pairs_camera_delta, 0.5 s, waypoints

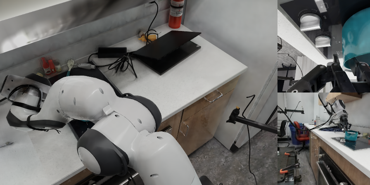R -216 84 1008, 69 33 65, -29 -69 66, 24. Camera 1077, 0 -67 -74

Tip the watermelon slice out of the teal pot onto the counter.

position x=-2 y=+2 z=+1 rotation rx=+1.3 ry=-0.6 rz=+1.2 grip=-1
